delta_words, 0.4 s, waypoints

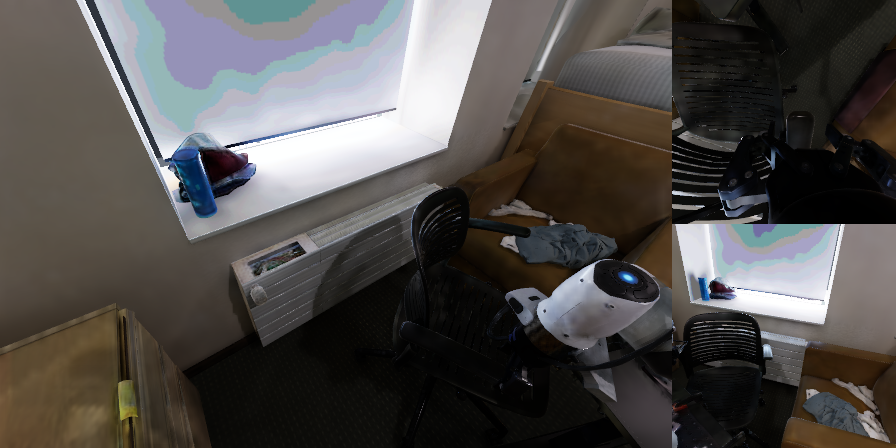R 385 636 243, -6 100 4, -53 0 -85, 88. Camera 570, 1 66 76, 100 -2 0

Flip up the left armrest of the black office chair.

R left 4 down 30 tipaway 0 close 40
